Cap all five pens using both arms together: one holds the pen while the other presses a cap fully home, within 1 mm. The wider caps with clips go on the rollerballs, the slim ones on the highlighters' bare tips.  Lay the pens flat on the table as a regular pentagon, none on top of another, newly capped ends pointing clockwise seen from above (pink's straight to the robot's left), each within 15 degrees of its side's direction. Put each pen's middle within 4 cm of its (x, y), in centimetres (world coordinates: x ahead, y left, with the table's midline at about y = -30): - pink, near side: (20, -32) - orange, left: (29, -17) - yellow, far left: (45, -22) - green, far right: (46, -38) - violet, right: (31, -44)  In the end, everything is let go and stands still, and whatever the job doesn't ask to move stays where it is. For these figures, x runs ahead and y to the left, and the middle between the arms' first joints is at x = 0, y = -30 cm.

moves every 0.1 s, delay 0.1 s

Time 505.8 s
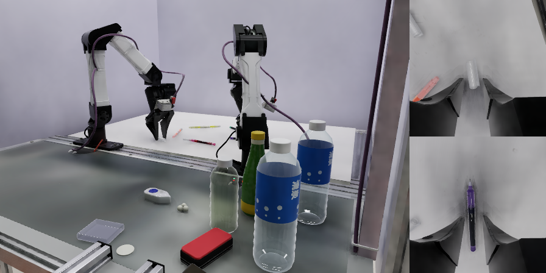C515 R544584540540591494479502402030 L458583541532582452420497440031

R499512500 L500506502
R499511499497500501500 L500507502
R499511499497500501500 L500507502
R499510499 L500507502
R499507500 L500506502
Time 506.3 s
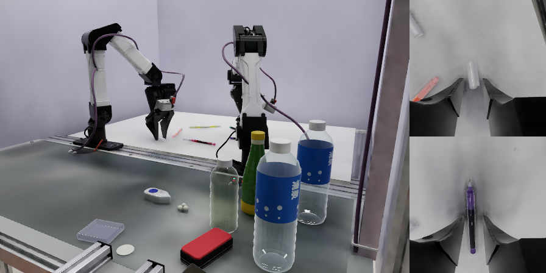C515 R544585540540591493479501402030 L458583541532582452420497440031

R499507500 L500507502
R499507500 L500507502
R499507500 L500507502
R499507500 L500506502
R499507500 L500507502
R499507500 L500507502
R499507500 L500506502
R499507500 L500506502
R499507500 L500507502
R499506500499500501470 L500506502501500501468
R499506500499500501470 L500506502501501501468
R499505501499500501481 L498505500501501502480
R500504502500500501492 L496504499500500503486
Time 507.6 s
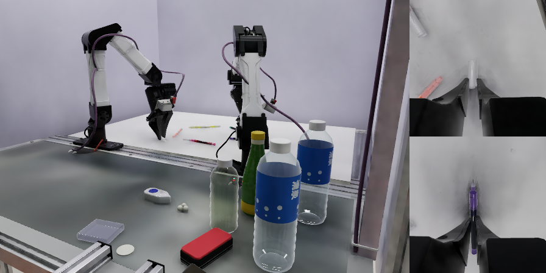C515 R544585539540591491479500402009 L459584542534582453420499440014

R500500503501500501492 L496500498500500503486
R500497504501500501492 L496497499500500502486
R500485503 L496485498
R500473503502500500492 L497473499
R497460504500495503492 L504458503501500498490
R495448505499490506492 L515445509504500492490
R488447505497476515492 L542441526513502478490
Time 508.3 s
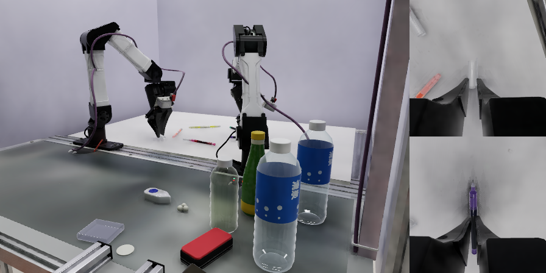C515 R543581540538592491481498402009 L460577542534582454420499440014

R482452502495463522492 L563444537520503467490
R477463500495450527492 L579449545525505459490
R474470501497441529492 L591450552529507452490
R472474503502435529492 L598448555532509447490
R472474507508432529492 L600448555534510445490
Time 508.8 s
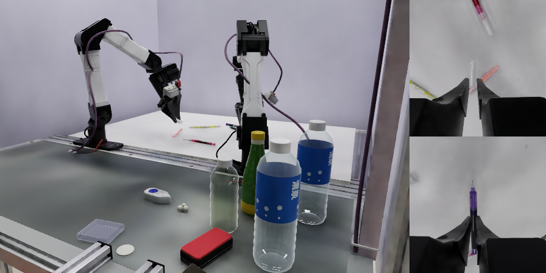C515 R537572539513599495531491406009 L481564557562573473427543447014

R473474512515430527492 L592464545531511450490
R474473516521430525492 L581477535528511456490
R475472519527430523492 L565486518521509466490
R475471519531431521492 L553488506516508474490
R476471518535433519492 L540482493511507481490
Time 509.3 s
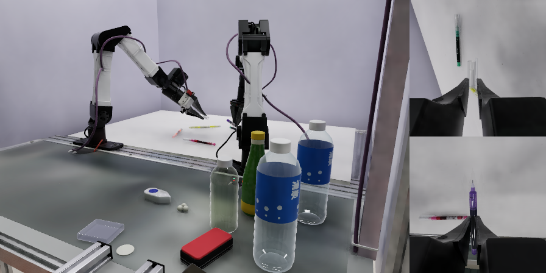C515 R530570539482598503587518455009 L504567569584551483446578467014

R476473516538434518492 L531480486508506486490
R478477513536441514492 L520480488505504490490
R480479514534448512492 L514483493503502493490
R484481515529460509492 L510486498502501494490
R486482516524470507492 L508487499502501495490
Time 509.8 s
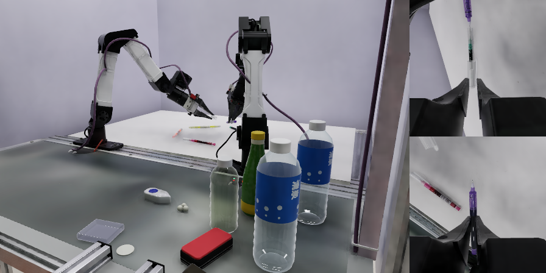C515 R525567542459590513590537522009 L510565566587545481451583473014

R489482514518481505492 L508487499503501495490
R491482512514488504492 L508488499502501495490
R492482510511493504492 L507489499502501496490
R493483509510495504492 L506491499502501497490
R493483508509496504492 L504493499
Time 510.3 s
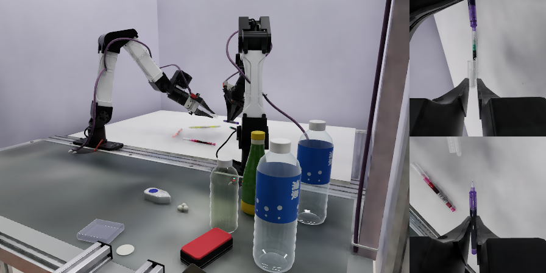C515 R524567543456589515586537537009 L511564565588543481453585474014

R493483508509496504492 L503494500
R494484507508497503492 L502495501
R495487505506498502492 L502495502
R497493503503499501492 L502495502
R498498501 L502496502
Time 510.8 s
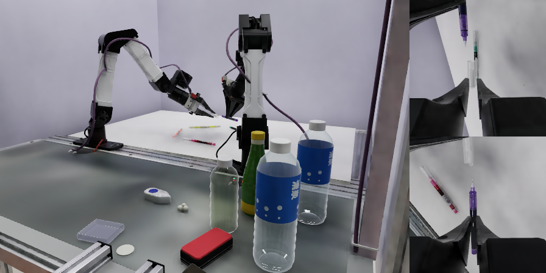C515 R522563545452586520583536542009 L511563565588543481453585475014

L502496502
L501496502
L501497501
hold
hold
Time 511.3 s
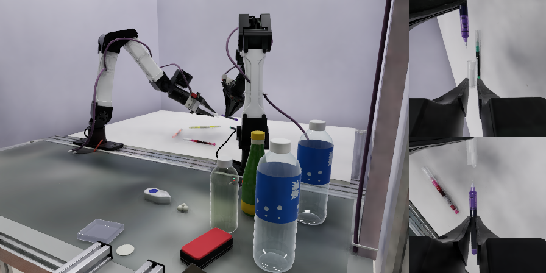C515 R522562545452585520583536543009 L512562565589542481454585475014

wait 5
L500499498499499499490
L501499497498499499490
R501502500 L503498494497499498490
R501503500 L505497491496499498490
R501503500 L504498492496499498490
R501502500 L503499494496499498490
L501500498497499499490
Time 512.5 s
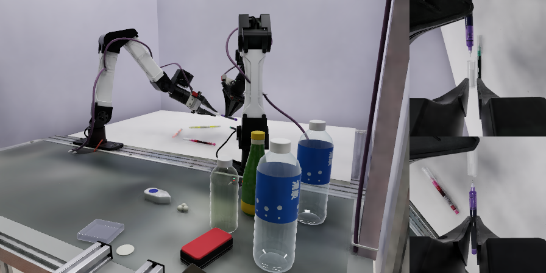C515 R522563546452585520583537542009 L513561563589541479455585473014

hold
L499502499
L499502499
L499502499
L499503499
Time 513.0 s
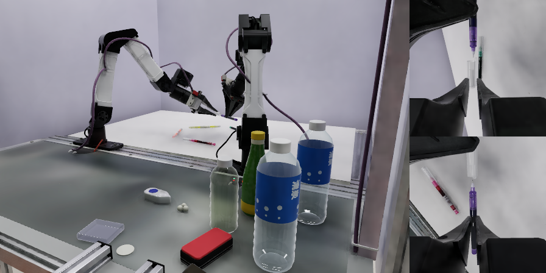C515 R522563546452586520583536542009 L514561563590540480456585472014

L498503498
L498504498
L498505498
L498505498
L498505498
L498504498
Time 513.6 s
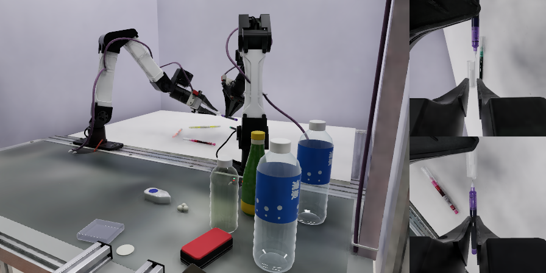C515 R522563546452586520583536542009 L514561563590539480457585471014

L499503499
L499502499
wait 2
L500502499
L500503499
L501503497
L503502495
L504501493
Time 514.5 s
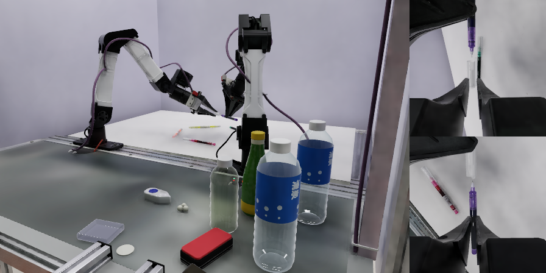C515 R522563546452586520583536542009 L513562562590539479456585471014

L505501492
L505501494
L505501495
L504501496
L504501497
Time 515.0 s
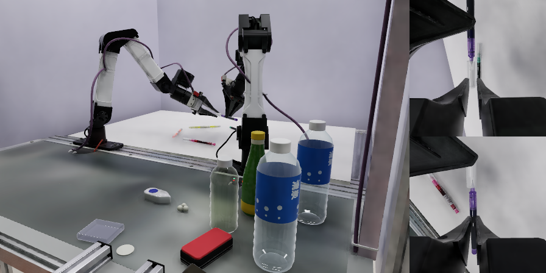C515 R522563545452586519583537542009 L515562559589540478455585472014

L503501497
L504501497
R498498508504500501492 L505499488499502499490
R496495514507499502492 L507498480498506498490
R493489526514498503492 L508495465496512497490
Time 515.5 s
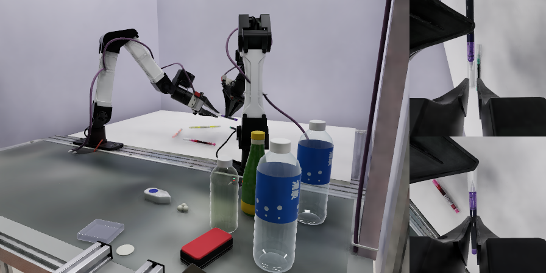C515 R522563545452586519583537542009 L515562558589540479455585471014

R489484538520497504492 L509493453494517496490
R487480543522497505492 L509492446493520495490
R486477548525496506492 L509491441492523495490
R487477547525496506492 L508491444492522495490
R487477547525496505492 L508491444492522495490
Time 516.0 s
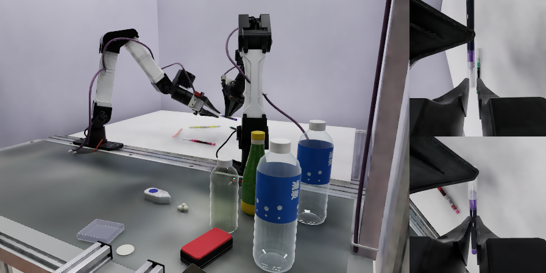C515 R522563545452586519583537542009 L516562556589539478456585471014

R487477547525496506492 L508491444493522495490
R487477547525496506492 L508491444493522495490
R492485533517498504492 L507494462496515497490
R497493519510499502492 L506497480498507498490
R499497509505500500492 L504499492500503499490
R502501500500501499492 L503501502501498500490
L503501501
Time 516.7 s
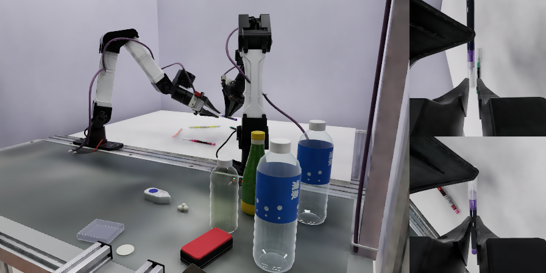C515 R522563545452586519583537542009 L516562556589539479456585471014

L503501500
L503500500
L502500500
L502500500
L502500500
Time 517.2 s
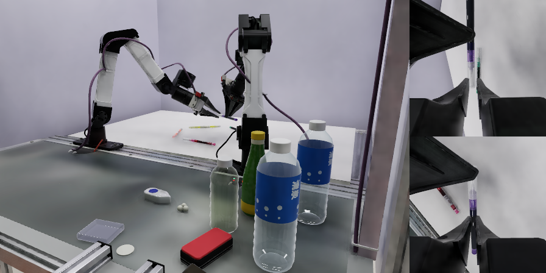C515 R522563545453586519583536542009 L516562556590540480456585471014

hold
hold
hold
hold
R499500500501500501524
R499500500501500501524
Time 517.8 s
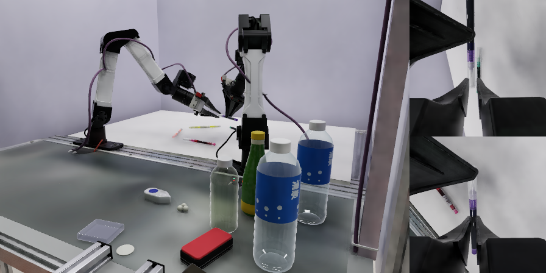C515 R522563545453586520583536542009 L517562556590539480456585471014

R499500500500500501521
R499500495
R499501493497499501500 L499499503
R499500493 L500499503
R498501493 L500500503
R500497490497499501500 L500500503
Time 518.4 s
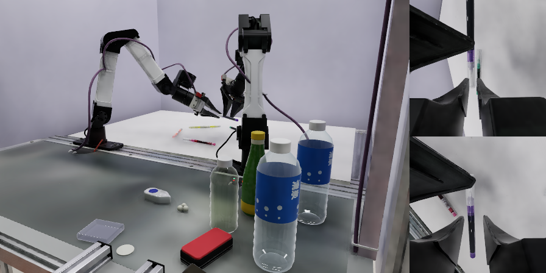C515 R522563547453586522584535542031 L517562555590539479456585471014

R502494489496499501500 L500499503
R511484486499502499500 L499502501497497503490
R518475485501503498500 L498504499494495506490
R533469476506511492500 L495510496485485515490
R544468466509518487500 L492514495477475523490
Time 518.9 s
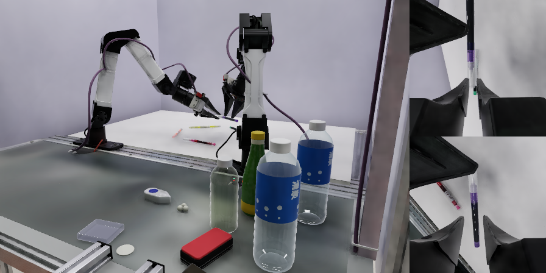C515 R525560543453586520584537539031 L516563555589541480454582467014

R550477447508526482500 L494510488469465527490
R553483441508533480500 L494506483464458529490
R555490440508538480500 L493502483464450528490
R556493442509541481500 L491501483465445528490
R555493446510542482500 L489506483467440527490
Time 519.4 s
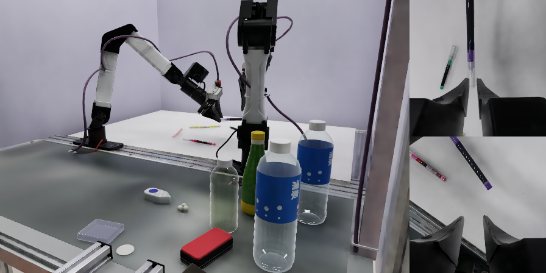C515 R540552519478589539597520511031 L519564549580559492456550425014

R553493447510542483500 L487513483469437526490
R546493457508536485500 L485516483473434523490
R539495465506530488500 L485513484478431519490
R528498479503520492500 L489508483483430513490
R519502487500513495500 L492504482488430507490
